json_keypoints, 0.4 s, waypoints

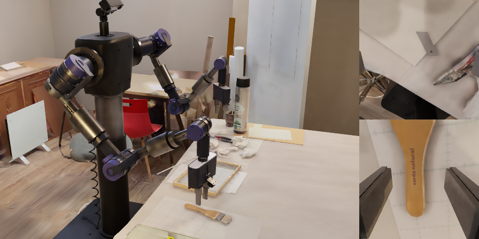R 564 -392 62, 0 0 -100, -23 -97 0, 43. L 414 460 115, 0 -2 -100, 64 -77 2, 90. Camera 943 -1674 876, -32 88 -34, 94 34 0
{"right": {"points": [564.1, -391.9, 182.3, 570.8, -361.6, 62.3, 556.3, -422.4, 62.4]}, "left": {"points": [413.9, 462.6, 235.3, 449.1, 417.9, 116.2, 378.8, 502.4, 114.5]}}

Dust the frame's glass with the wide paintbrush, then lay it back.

{"right": {"points": [568.4, -387.6, 146.4, 575.0, -357.2, 26.4, 560.6, -417.6, 26.3]}, "left": {"points": [413.8, 462.6, 235.4, 449.1, 417.9, 116.4, 378.8, 502.3, 114.5]}}
